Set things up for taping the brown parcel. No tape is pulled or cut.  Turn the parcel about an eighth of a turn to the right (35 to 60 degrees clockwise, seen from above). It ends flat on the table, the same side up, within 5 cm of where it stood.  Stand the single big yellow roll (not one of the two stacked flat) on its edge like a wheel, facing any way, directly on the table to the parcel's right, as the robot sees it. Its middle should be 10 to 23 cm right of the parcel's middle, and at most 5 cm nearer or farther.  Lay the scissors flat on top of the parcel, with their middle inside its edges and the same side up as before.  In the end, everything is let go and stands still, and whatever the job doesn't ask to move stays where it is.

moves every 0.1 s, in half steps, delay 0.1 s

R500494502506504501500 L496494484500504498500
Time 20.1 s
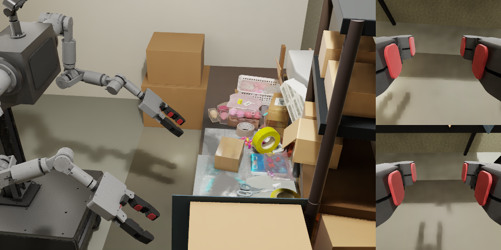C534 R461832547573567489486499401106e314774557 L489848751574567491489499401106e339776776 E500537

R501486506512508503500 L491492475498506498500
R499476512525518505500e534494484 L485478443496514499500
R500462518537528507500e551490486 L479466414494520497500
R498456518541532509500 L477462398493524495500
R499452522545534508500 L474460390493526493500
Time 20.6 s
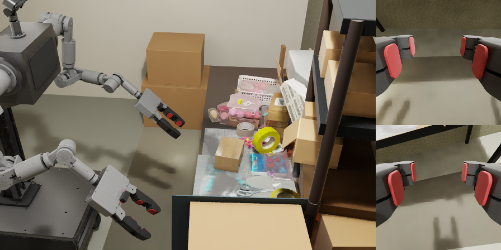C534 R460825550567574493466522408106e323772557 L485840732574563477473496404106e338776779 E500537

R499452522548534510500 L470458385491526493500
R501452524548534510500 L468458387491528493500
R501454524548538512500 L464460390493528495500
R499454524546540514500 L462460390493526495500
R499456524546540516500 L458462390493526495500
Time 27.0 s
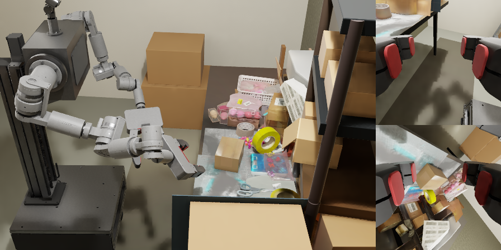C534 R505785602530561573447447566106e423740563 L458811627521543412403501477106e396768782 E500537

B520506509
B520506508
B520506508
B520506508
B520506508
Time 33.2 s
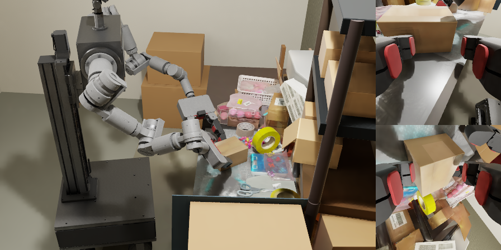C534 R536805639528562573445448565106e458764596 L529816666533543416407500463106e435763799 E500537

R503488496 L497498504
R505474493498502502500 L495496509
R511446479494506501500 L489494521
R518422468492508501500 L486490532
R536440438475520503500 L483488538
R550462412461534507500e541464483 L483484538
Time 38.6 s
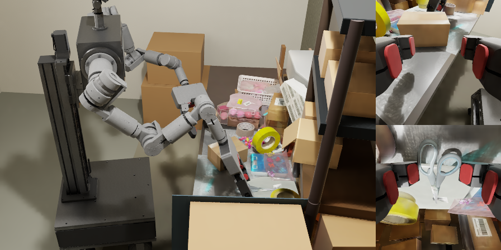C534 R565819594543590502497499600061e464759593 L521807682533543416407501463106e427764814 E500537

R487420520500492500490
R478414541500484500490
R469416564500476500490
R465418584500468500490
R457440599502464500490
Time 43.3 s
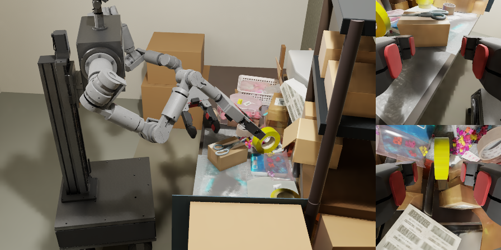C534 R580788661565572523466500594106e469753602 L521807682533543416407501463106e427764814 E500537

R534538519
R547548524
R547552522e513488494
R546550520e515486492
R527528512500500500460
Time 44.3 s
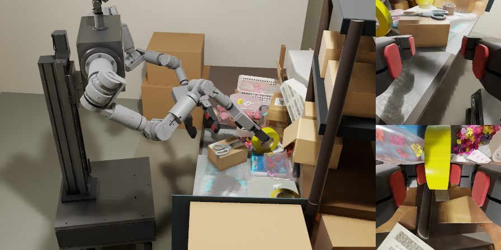C534 R592802666565573523466500594021e471750603 L521807682533543416407501463106e427764814 E500537

R500500500500500500489
R500500500500500500489
R500500500500500500489
hold
R500494500
R500488500
R500466498e516484488
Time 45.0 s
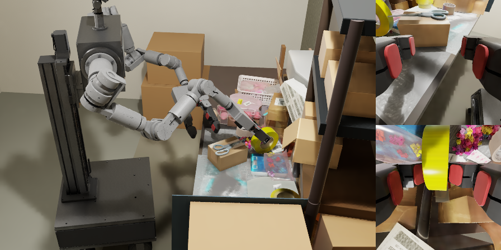C534 R592801666565573523466500594020e472749603 L521807682533543416407501463106e427764814 E500537

R501448496e522476489
R501424492
R501408490
R501426494
R501452494
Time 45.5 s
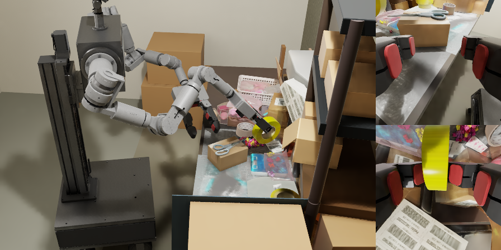C534 R593782664565572523467500594020e478742602 L521807682533543416407501463106e427764814 E500537

R500478498
R500494500
hold
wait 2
R494500487500496500490
R487500476500494500490
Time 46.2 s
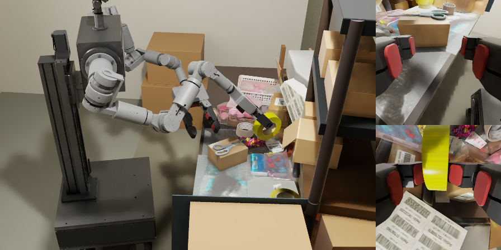C534 R592779664564573524465500594020e479741599 L521807682533543416407501463106e427764815 E500537

R475498444500488500490
R464496421500484500490
R455498401498480500490
R448500392498478500490
R440502393500476500490e459532414
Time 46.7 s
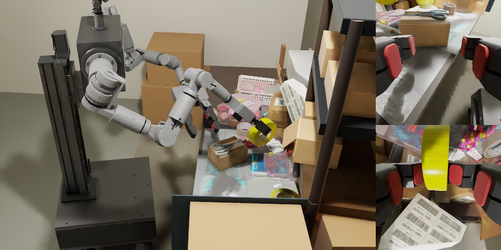C534 R582778644560572534450501587020e474747582 L521807683534543416407501463106e426764815 E500537

R433506398500476500490e453530419
R424514405498478500490
R419518412498476500490
R415526416500476500490
R412528421500476500490
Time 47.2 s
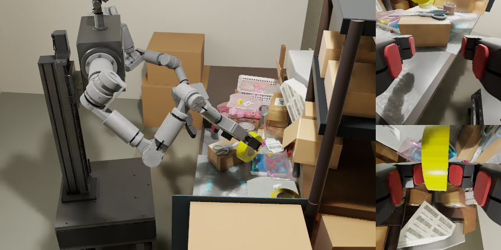C534 R562781619552572546432502573020e461753561 L521807683534543416407501463106e427764815 E500537

R422542435500478500490
R433554444500482500490
R449566461500488500490
R461574475500494500490e441532502
R478556487e460526511
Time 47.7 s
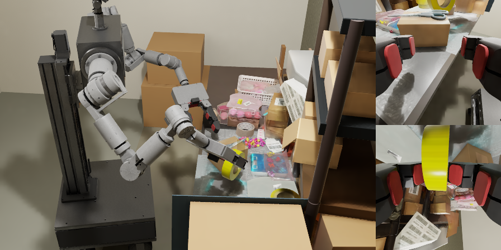C534 R546795605545572553422503563020e444758551 L521807682533543416407501463106e427764815 E500537

R489540494
R496516497
R498504500
hold
hold
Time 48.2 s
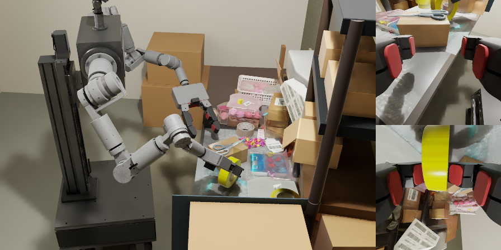C534 R544801604545572553422502563020e439761552 L521807682533543416407501464106e427764814 E500537

R500502500
R500506500
R500506500
R500506500
R500508500
R500508500
R500506500
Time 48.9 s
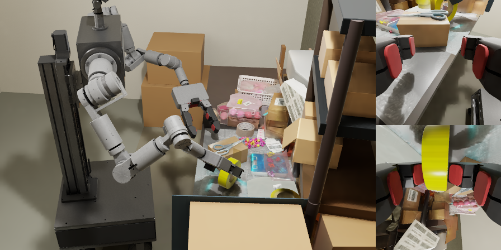C534 R544802604545572553422502563020e438762552 L521807682533543416407501464106e427764814 E500537

R500506500
R500508500
R500506500
R500506500
R500508502
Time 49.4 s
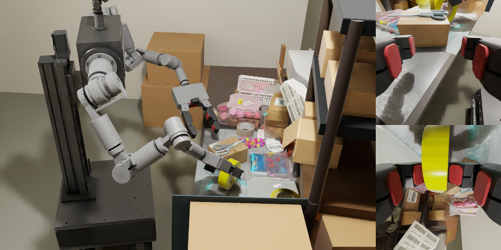C534 R544803604545572553422503563020e437762553 L521807682533543416407501464106e427764814 E500537

R500508500
R498506500
R500500500
R500500500
hold
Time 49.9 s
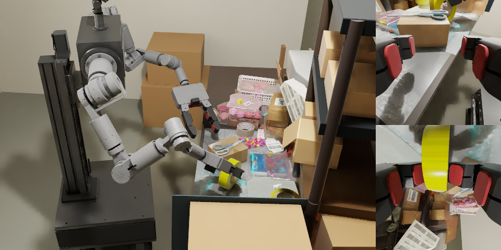C534 R545803604546571553422503563020e437762553 L521807682533543416407501464106e427764814 E500537

hold
R498500500500500500540
R498500498500500500540
R498498498500500500540
R498496498500500500540
R496498497500500500540
R496496497500500500518
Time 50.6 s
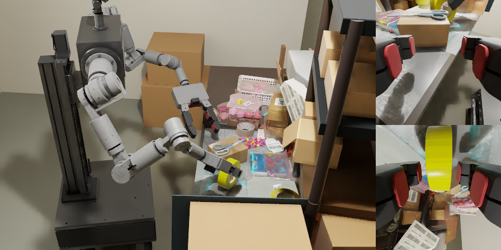C534 R544803604546571553422503563105e437762552 L521807682533543416407501464106e427764814 E500537

R491482489
R486470482
R479456477
R475446473
R478430471
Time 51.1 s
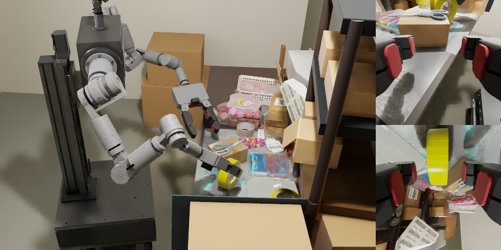C534 R540795599545572553422503563106e438759548 L521807682533543416407501463106e427764814 E500537

R479418475
R486434482
R491458489
R495480495
R498494500
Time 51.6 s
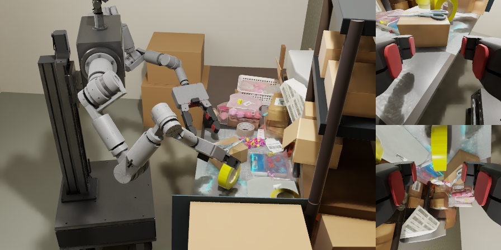C534 R536781595545572553422503563106e442753543 L521807682533543416407501463106e427764814 E500537

hold
hold
hold
hold
hold
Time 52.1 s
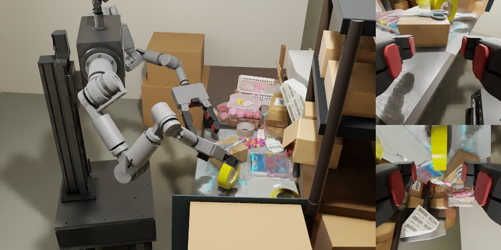C534 R536780595545572553422503563106e442753542 L521807682533543416407501463106e427764814 E500537

hold
hold
hold
hold
hold
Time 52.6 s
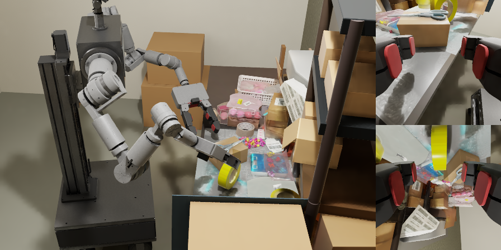C534 R536780595545572553422503563106e442753542 L521807682533543416407501463106e427764814 E500537

hold
hold
hold
hold
hold
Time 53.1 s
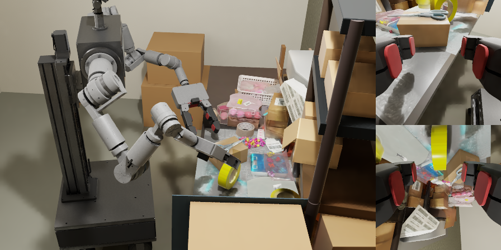C534 R536780595545572553422503563106e442753542 L521807682533543416407501463106e427764814 E500537

done
